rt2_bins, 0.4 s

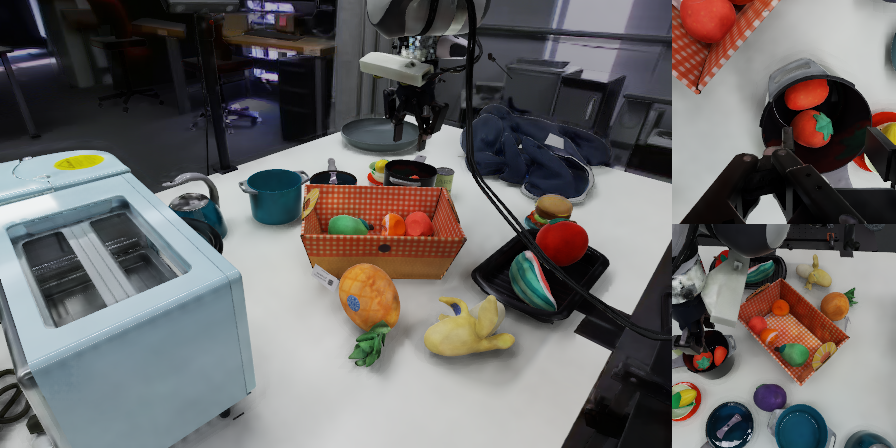R 695 -252 155, 5 -4 -100, 100 -5 6, 57. Camera 242 447 454, 59 -62 -52, -73 -69 0

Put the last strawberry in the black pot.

0 117 143 148 118 110 78 76
